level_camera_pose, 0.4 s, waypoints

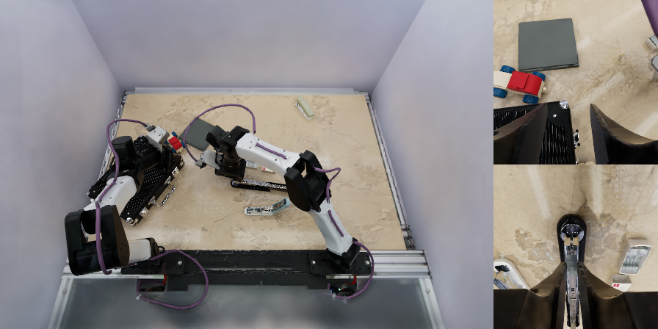R -26 901 429, -13 99 1, 14 1 99, 11. L -259 826 491, 56 39 73, 79 -1 -61, 49. Camera 957, 0 88 47, 100 0 0
R493725357487599501514501599011 L435707373556539573579499439049

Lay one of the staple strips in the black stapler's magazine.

R494726357488599500513502599006 L435706373556539573579499439049
